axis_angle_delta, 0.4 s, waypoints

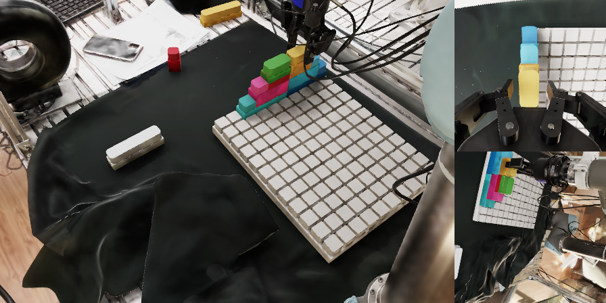R 557 -197 146, 0 0 -100, -100 9 0, 56. Camera 133 387 716, 45 -40 -80, -65 -76 2

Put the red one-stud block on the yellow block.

position: 0.1 0.0 3.6; rotation: -0.30 -0.95 0.06 0.1; gripper: 5.6
